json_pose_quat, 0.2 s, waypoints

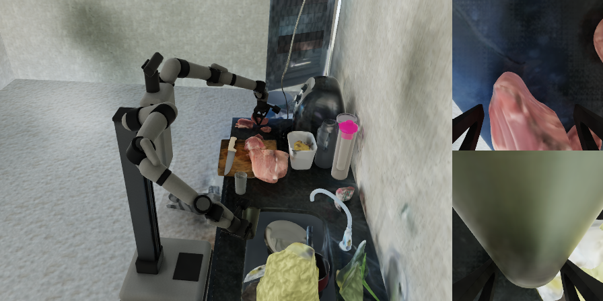R 441 -454 220, 46 35 -82, 83 -49 26, 58. L 449 503 170, 0 0 -100, -26 -97 0, 83. Camera 504 -1525 1339, -10 82 -56, 99 13 0
{"right": {"position": [0.441, -0.454, 0.220], "rotation": [0.028, -0.807, -0.506, -0.302], "gripper": 0.058}, "left": {"position": [0.449, 0.503, 0.170], "rotation": [0.002, 0.991, -0.131, 0.002], "gripper": 0.083}}

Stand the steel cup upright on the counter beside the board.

{"right": {"position": [0.418, -0.454, 0.220], "rotation": [0.071, -0.820, -0.415, -0.387], "gripper": 0.017}, "left": {"gripper": 0.084}}
